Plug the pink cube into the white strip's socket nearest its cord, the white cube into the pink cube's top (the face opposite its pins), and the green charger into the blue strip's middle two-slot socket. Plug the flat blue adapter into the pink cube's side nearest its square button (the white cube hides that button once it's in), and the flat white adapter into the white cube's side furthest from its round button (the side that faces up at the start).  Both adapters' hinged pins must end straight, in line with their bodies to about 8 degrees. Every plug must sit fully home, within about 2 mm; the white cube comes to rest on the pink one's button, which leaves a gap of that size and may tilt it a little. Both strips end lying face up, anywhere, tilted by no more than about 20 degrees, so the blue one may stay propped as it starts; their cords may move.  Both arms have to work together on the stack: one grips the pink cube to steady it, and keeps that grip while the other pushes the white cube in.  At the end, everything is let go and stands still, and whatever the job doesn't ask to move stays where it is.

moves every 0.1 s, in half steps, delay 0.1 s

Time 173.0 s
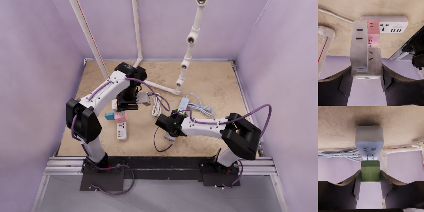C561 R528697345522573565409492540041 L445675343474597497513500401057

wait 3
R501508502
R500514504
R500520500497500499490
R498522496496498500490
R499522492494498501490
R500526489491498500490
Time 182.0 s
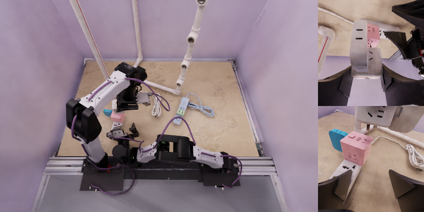C561 R449701329486504599598484515088 L445675343474597497513500401057

R467476484503498527500
R471476484503496521500
R476474485500496515500
R476474485501494513500
R476474485501494513500
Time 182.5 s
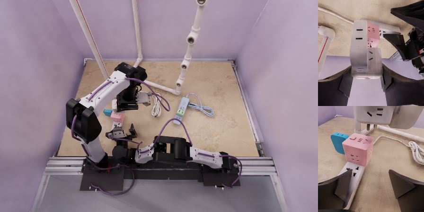C561 R448701329488502599599491512088 L445675343474597497513500401057

R476474485501494513500
R476478486500494511500
R484484489501496508500
R491492495
hold
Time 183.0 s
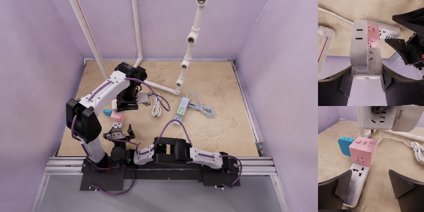C561 R445698327487501599599497513088 L445675343474597497513500401057

hold
R501506502
R501506502
R501506502
R501506502
